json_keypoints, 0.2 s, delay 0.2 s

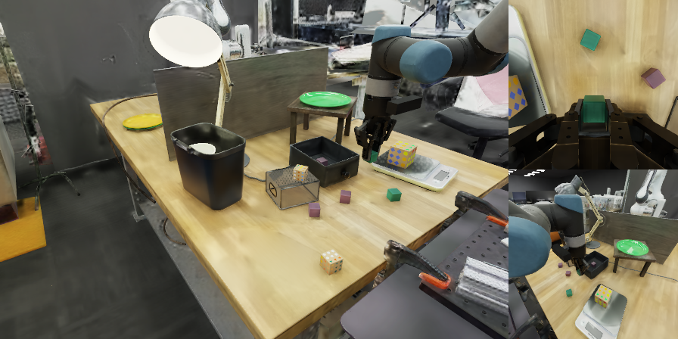R 533 -138 104, -1 0 -100, 11 99 0, 24. Camera 136 555 466, 69 -53 -48, -62 -79 -2
{"arm": {"points": [534.1, -138.2, 224.1, 530.8, -159.7, 104.1, 535.5, -116.3, 104.1]}}

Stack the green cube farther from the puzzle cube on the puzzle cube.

{"arm": {"points": [534.1, -142.3, 227.5, 532.1, -152.1, 107.5, 534.2, -132.2, 107.5]}}
